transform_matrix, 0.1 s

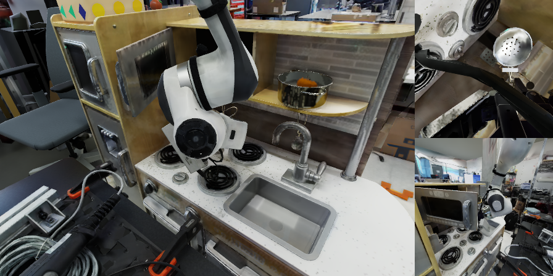R 674 97 164, 75 52 -41, -3 65 76, 12. Camera 197 -310 509, 62 57 -54, 66 -75 -5
matrix: -0.661 -0.031 0.750 0.674 0.559 0.646 0.520 0.097 -0.501 0.762 -0.410 0.164; gripper: 0.012

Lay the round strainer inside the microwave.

matrix: -0.624 0.232 0.746 0.667 0.759 0.406 0.509 0.093 -0.185 0.884 -0.430 0.220; gripper: 0.000
